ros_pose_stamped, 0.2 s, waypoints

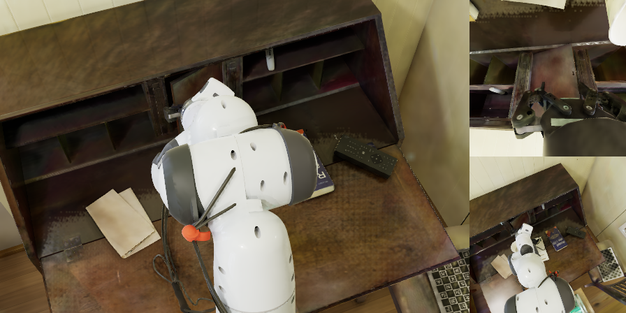R 706 -82 146, 77 -6 -63, 8 100 0, 84. Camera -158 84 1198, 53 -17 -83, -32 -95 -1
pose: {position: {x: 0.7056, y: -0.0824, z: 0.1461}, orientation: {x: 0.036, y: 0.903, z: -0.015, w: 0.428}}
gripper: {position: 0.0844}

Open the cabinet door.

pose: {position: {x: 0.6686, y: -0.1147, z: 0.1462}, orientation: {x: 0.049, y: 0.905, z: -0.022, w: 0.421}}
gripper: {position: 0.0837}
